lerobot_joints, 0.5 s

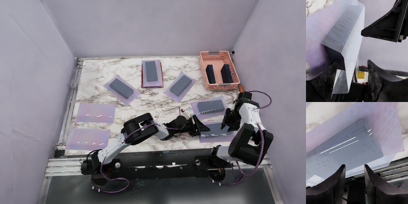R joints -28 78 48 -55 0 0, 172 -395 60, 8 -4 -100, -47 -88 0, 33. L joints -67 138 73 55 11 -86, 168 -276 47, 18 -97 -18, 0 -18 98, 52. Camera -148 45 959, 49 -3 -87, -4 -100 1
{"right_j1.pos": -28.5, "right_j2.pos": 77.6, "right_j3.pos": 48.1, "right_j4.pos": -55.3, "right_j5.pos": 0.5, "right_j6.pos": -0.1, "right_grip.pos": 38, "left_j1.pos": -67.3, "left_j2.pos": 138.3, "left_j3.pos": 72.9, "left_j4.pos": 54.9, "left_j5.pos": 11.2, "left_j6.pos": -86.0, "left_grip.pos": 60}

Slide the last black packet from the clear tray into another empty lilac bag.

{"right_j1.pos": -28.5, "right_j2.pos": 78.0, "right_j3.pos": 47.3, "right_j4.pos": -53.8, "right_j5.pos": 0.3, "right_j6.pos": -0.2, "right_grip.pos": 38, "left_j1.pos": -67.3, "left_j2.pos": 138.5, "left_j3.pos": 73.7, "left_j4.pos": 54.1, "left_j5.pos": 11.2, "left_j6.pos": -86.0, "left_grip.pos": 60}
